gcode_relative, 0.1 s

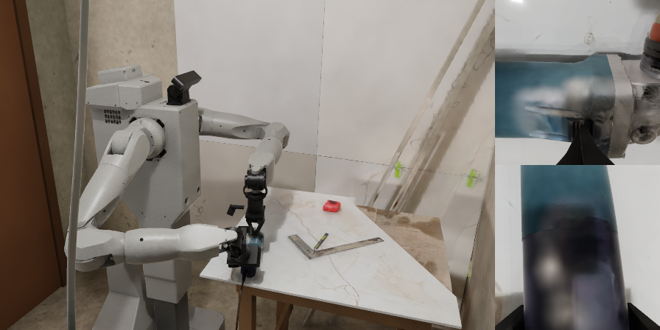R 469 -271 47, 5 64 -77, 99 8 14, 62. L 450 -134 92, 0 0 -100, -19 98 0, 0. Base. Camera 870 -1532 893, -29 89 -34, 95 31 0

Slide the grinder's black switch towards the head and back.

T1 G91 G1 X0.0 Y0.0 Z0.0 A0.0 B0.0 C0.0 S21.4
T2 G91 G1 X0.6 Y-1.8 Z0.5
